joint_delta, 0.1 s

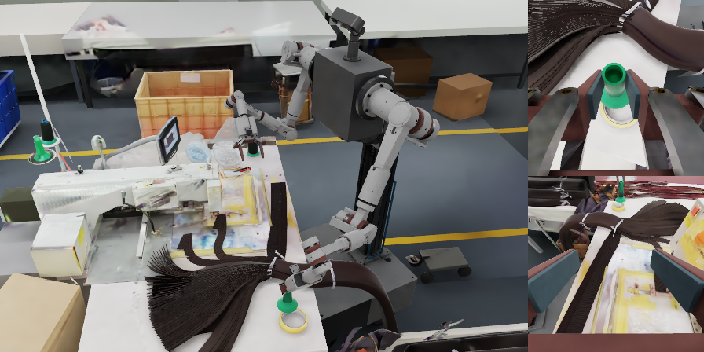R joints 106 -87 -78 -111 63 110 -57, 413 -123 241, 17 83 -53, 98 -21 0, 77. L joints -122 -77 70 -80 -38 124 98, 572 480 133, -2 -57 -82, -100 6 -2, 25. Torso joints 644. Base. Camera 1101 1369 1277, -37 -74 -56, -90 44 0

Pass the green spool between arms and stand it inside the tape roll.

R500500500500500500500501 L501506466520526501522475 B500500500
